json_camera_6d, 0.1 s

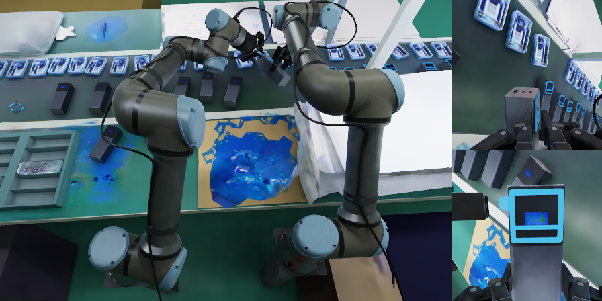R 216 -341 1180, -47 69 54, 69 -9 72, 56. L 144 -406 1161, 58 5 82, 61 -69 -39, 14. Camera 1010, 0 -52 -86
{"right": {"position": [0.216, -0.341, 1.180], "rotation": [-0.545, -0.715, 0.439, 0.692, -0.087, 0.716], "gripper": 0.056}, "left": {"position": [0.144, -0.406, 1.161], "rotation": [-0.542, -0.723, 0.428, 0.612, -0.689, -0.388], "gripper": 0.014}}

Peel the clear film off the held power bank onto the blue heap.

{"right": {"position": [0.216, -0.341, 1.180], "rotation": [-0.544, -0.715, 0.439, 0.692, -0.087, 0.716], "gripper": 0.016}, "left": {"position": [0.150, -0.407, 1.172], "rotation": [-0.542, -0.723, 0.429, 0.611, -0.689, -0.390], "gripper": 0.013}}
